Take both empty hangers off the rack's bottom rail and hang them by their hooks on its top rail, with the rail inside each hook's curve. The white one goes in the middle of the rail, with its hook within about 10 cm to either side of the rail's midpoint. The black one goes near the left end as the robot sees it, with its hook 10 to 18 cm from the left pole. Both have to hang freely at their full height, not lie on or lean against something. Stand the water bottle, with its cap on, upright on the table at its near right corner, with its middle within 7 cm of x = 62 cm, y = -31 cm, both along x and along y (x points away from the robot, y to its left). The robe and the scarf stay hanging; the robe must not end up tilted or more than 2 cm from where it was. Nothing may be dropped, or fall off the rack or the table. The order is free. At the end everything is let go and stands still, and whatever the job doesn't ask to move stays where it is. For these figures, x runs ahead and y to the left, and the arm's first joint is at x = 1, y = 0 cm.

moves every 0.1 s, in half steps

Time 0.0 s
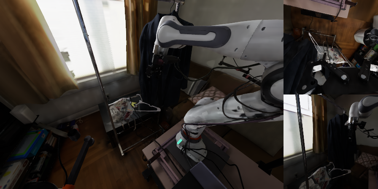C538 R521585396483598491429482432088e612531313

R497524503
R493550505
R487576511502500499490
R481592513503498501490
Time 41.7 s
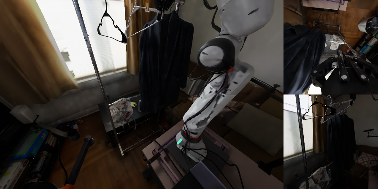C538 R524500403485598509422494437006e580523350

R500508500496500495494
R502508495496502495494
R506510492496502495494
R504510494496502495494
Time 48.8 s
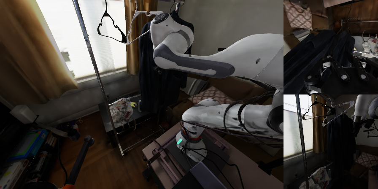C538 R542574406525586544416542465046e610541295

R457582551515520488500
R463570545514516491500
R461574546514516491500
R459576546514516491500
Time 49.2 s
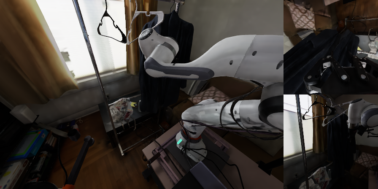C538 R536584412535581547418550473046e601535299

R453582548516516490500
R462572541513514493500
R462576541513512495500
R460578542512512498500
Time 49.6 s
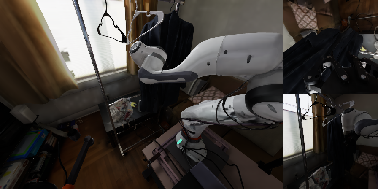C538 R530594417541577549420556479046e593531305

R456584543514510497500
R462574537512510498500
R462578537511508500500
R460582537512506504500
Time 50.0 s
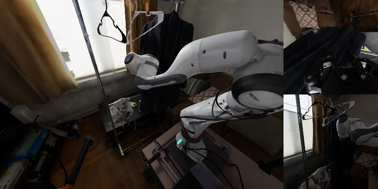C538 R525604421545573551421560483046e585528312

R456588539512506504500
R465578532510506505500
R464584530511504507500
R464588530510502509500
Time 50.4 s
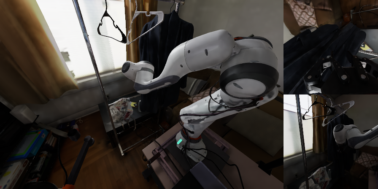C538 R520614426545571555422560486046e580526320

R460596531512500511500
R470584523510502509500
R471592521508500512500
R471596521507498514500
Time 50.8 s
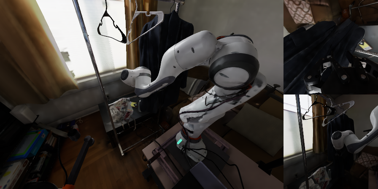C538 R514625429542569559420559487046e575525330

R469604521508496516500
R479594514507498514500
R480600509506496517500
R479604507507494519500
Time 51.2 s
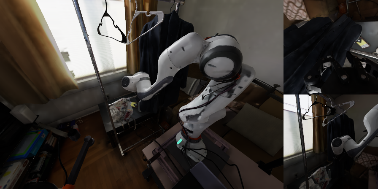C538 R510636433537568564418556487046e572524341

R477612508507492521500
R484598502503494520500
R484602497502492523500
R484604497502490525500
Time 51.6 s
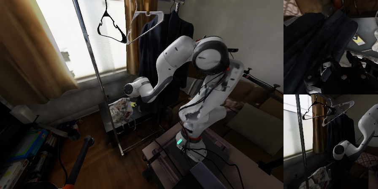C538 R507646435529567568416552485046e570525351

R484612497503486527500
R490600491499490522500
R492606490498490524500
R490608491499488526500
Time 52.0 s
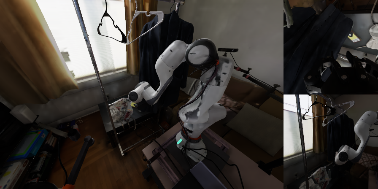C538 R504658438518566573413546480046e569528364

R488614489499486528500
R494602483497490522500
R492604484497490522505
R489602487500490523505
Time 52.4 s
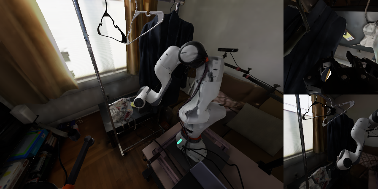C538 R501672439503565576411536472049e567535378

R487606492505490526500
R493592492504494522500
R492596494503496520500
R489598498504496522500
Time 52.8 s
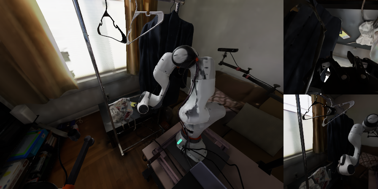C538 R499684441492561579410529468051e565543389

R486604503506496523500
R489590500503498520500
R490594501503502520500
R490594508505504521500
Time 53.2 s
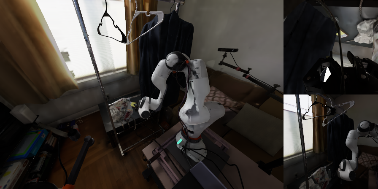C538 R497695443485556581409524467051e561552398

R488600513511504524500
R492588507507504521500
R492590513507510521500e476606551
R493588522509516520500e477614549
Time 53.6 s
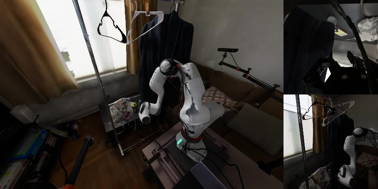C538 R495707448482548586406518470051e556568407

R492590532512522521500
R495592544516530522505
R495590551518538521505
R495570534512530517505
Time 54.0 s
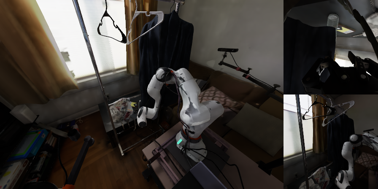C538 R494717457489537592402512484056e552585412

R498564530510532516500e489612517
R504554528509532514500e496602514
R506548530509534514500
R507542521505530513500
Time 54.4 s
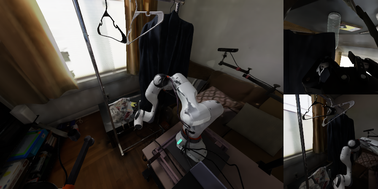C538 R493722462498529596401509495056e550598413

R507538514502526512500
R508532510502524512500e508560504
R506528506501520510500e508552504
R505526502500518511500
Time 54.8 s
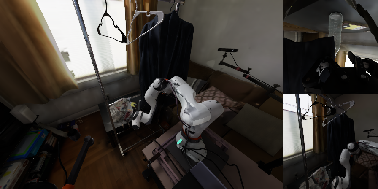C538 R493726467506525597400506505056e549606413

R504526501499516509500
R505522502499516509500
R505520502499516509500
R503518497499514509500
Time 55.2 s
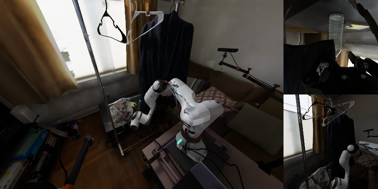C538 R494729469512523597401503511056e549612412

R503514490496510508500
R502510487496508506500
R503508484496506506500
R502504482496506506500
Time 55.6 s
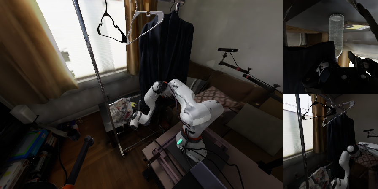C538 R494730470513523596401502513056e549614412

R502504482496504506500
R501502485496504506500
R502502489
R504500492
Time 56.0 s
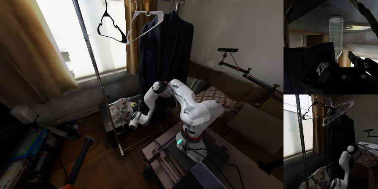C538 R493730469515524596401501515056e549614412

R504500494
R503498497
R502496499
R503496501
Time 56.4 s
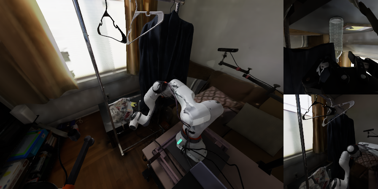C538 R494731468515525596401500515056e549614412

R501496502
R501496504
R501496504
R501496504
R501496502
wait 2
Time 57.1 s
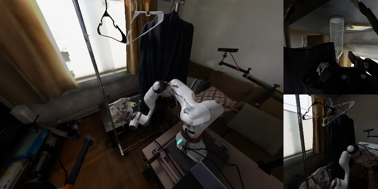C538 R494730468515525596401500515056e549614412

hold
hold
hold
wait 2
R486502503502494499495
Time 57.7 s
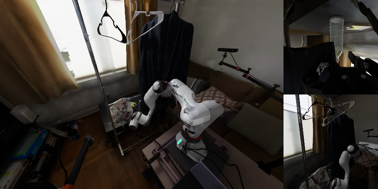C538 R494730468515525596401500515056e549614412

R474502505502486499495
R460502508502480499492
R448504510504474499500
R459508527508478497500
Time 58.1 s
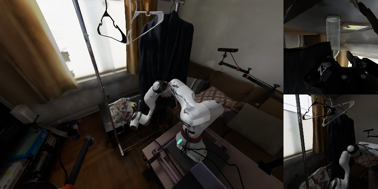C538 R491730468510524597401499511047e549613412

R469510545511482496500
R488512555513494495513e472520480
R498516554512500498513e471526478
R498518541510502499511
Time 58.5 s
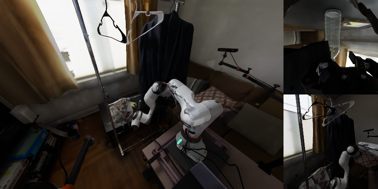C538 R492729475507517598400501507060e548614411

R502520525508506499513
R507524514506508500512
R512526509504510501510
R509522507504510501500
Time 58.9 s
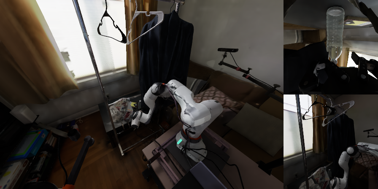C538 R493730478509516598400501509073e547616410

R511520507506510500511
R512516504508510499511
R514516504508510499510
R516516503509510501500
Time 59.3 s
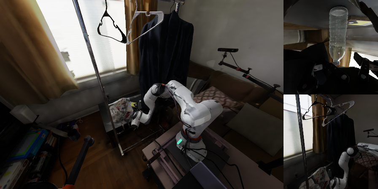C538 R496730479513514598401501513084e547617410

R510516503508508499500
R504514501506506500500
R500514500506506500500
R499512498506504500500
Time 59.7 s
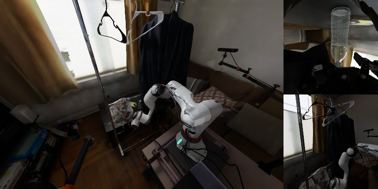C538 R497731480515513598401500515084e547618410

R497512499506504500500
R499512496504504501500
R499512498
R499508498
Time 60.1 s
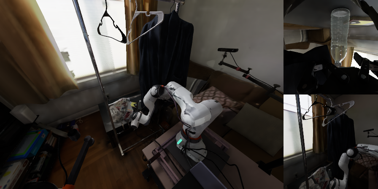C538 R497732479516512598401500516084e546620409

R499504503
hold
hold
hold
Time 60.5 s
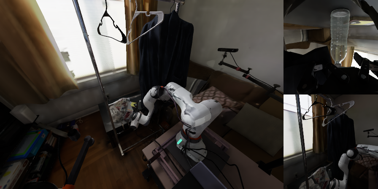C538 R497732479517511598401500517084e545622408

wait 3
R506500511
R509500526
R514500540
R514500550
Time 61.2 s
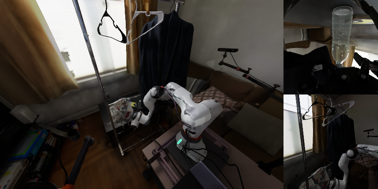C538 R498732482518509598402500518084e546622408

R511504554
R504506554496496499500
R501506551496494499500
R495506546496494499500e503498501
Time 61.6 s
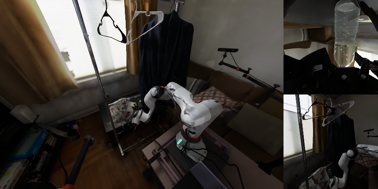C538 R501732489519509598402499519084e547622409

R493508534495494498500e501498502
R491506522495494498500
R483506512495494498494
R477506506495494498494
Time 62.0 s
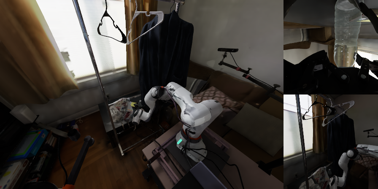C538 R501732492518510598402499519080e547622409

R479506505497494497460
R483506506497496497460
R487506505497496497460
R491508505495496498460
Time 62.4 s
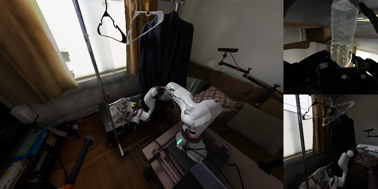C538 R500731492518509598402498518060e547622409

R493510505494496496460
R493510505494496496460
R493508505495496498460
R495508504
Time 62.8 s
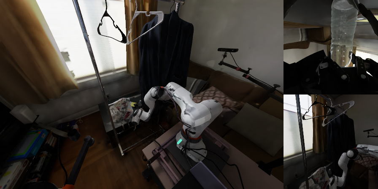C538 R499731492517510598402500517060e547622409

R496508501
R497508499
R499508498
R499498496
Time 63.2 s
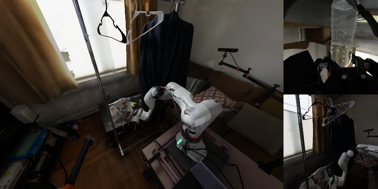C538 R499732493517510598401500517060e547622409

R499488496
R499478496
R501468496
R502468495
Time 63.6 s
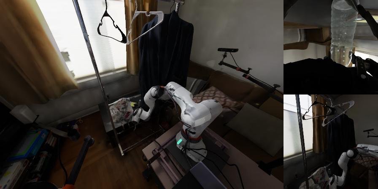C538 R498731493516512598401500516060e547621409

R507470495
R509474497
R509476497
R509480497
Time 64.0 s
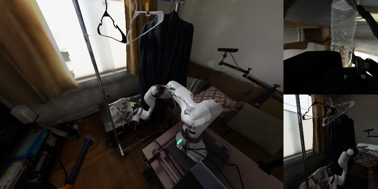C538 R498729493515512598401501515060e547619410

R507484495
R504490494
R502494495
R502498495
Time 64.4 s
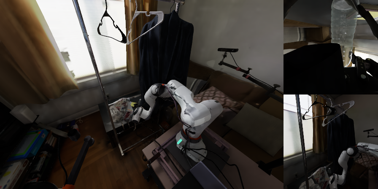C538 R499727493515512598401501515060e548616411

hold
hold
hold
hold
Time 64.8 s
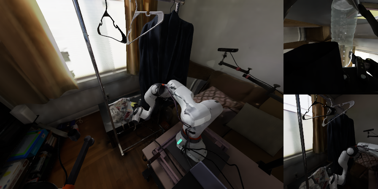C538 R499727492516512598401500516060e548616411

R500504500
R500504500
R500504500
R500504500
R498504501
R522504507500510500490
R545504514502516499490
R571502520500524500490
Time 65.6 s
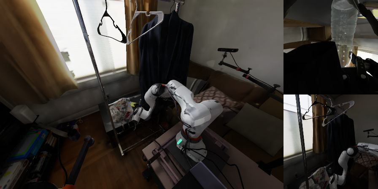C538 R503727493520511597402500521060e548617411

R585504525500530500490
R574504523500526500490
R574504525500526500490
R576504524500526500490
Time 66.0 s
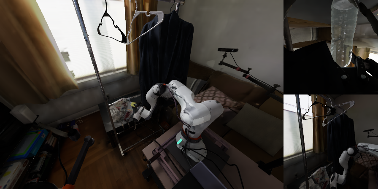C538 R514727496532511594405500532060e551618413

R567504521500522500490
R570504524500522500490
R577504526500524500490
R565504522500520500490
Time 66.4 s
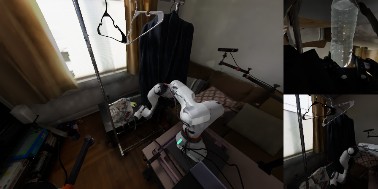C538 R527728499545511589411500545060e555619414

R570504524500522500490
R577506526500524500490
R565504522500520500490
R568504525499520498490
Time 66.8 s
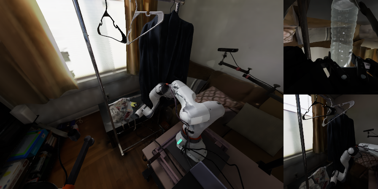C538 R538728502554511583416500554060e558620416

R567504523499520498490
R564504524497520499490
R543504519497514499490
R536506517497512499490
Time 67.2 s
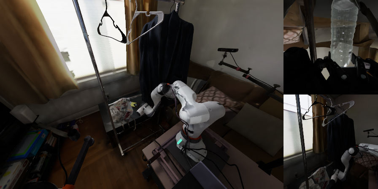C538 R548728505561511578421499562060e562621416

R529508515497510497490
R526510514497510497490
R524510515497508497490
R522508514497508497490
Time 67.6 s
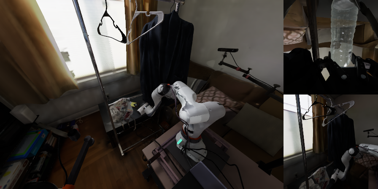C538 R552729506565511575424498565060e563623416

R515506512497506497490
R508510510497504497490e489512493
R501514510496502495490e486514490
R497518510496500495490
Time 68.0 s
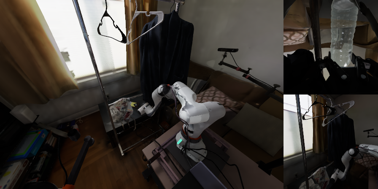C538 R555731506568511573427498568060e563624416

R492516513496496495490
R490512514496496495490
R489508517496494495490
R490508514497496497490
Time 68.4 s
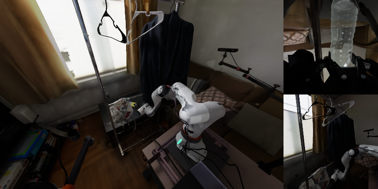C538 R555732506568511573427498569060e562626415

R490508514497494497490
R492508513495494498490
R492508513495494498490
R491508512495496498490
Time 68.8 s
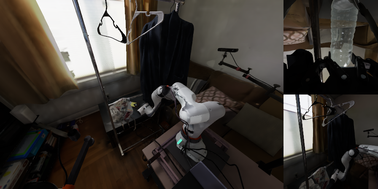C538 R554732506567510573426499568060e562626415

R493508509
R496508506
R497506503
R500506500
